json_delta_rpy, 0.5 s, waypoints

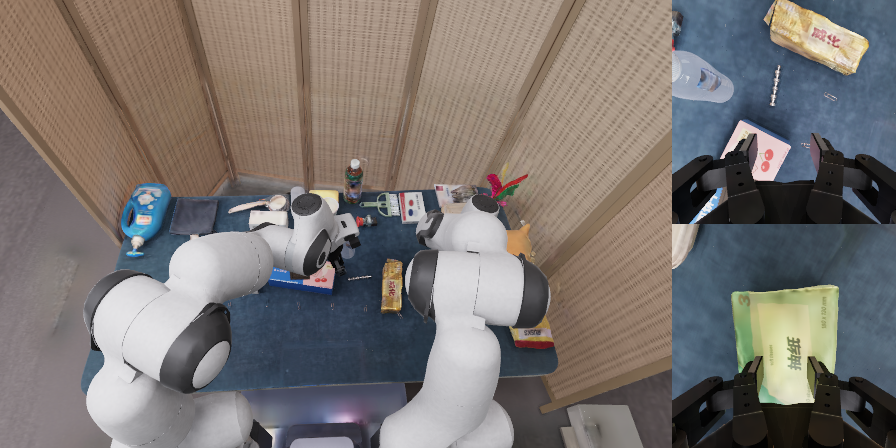R 518 -414 84, 2 0 -100, -87 -49 -2, 40. L 458 -48 184, 7 -24 -97, -94 -33 1, 48. Camera -89 -22 1199, 56 -2 -83, 0 -100 2

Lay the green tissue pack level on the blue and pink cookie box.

{"right": {"position": {"x": -16.0, "y": 17.6, "z": -4.1}, "rotation": {"roll": -0.1, "pitch": 1.5, "yaw": -0.9}}, "left": {"position": {"x": -1.0, "y": -73.7, "z": -14.2}, "rotation": {"roll": -1.1, "pitch": -0.8, "yaw": 3.0}}}
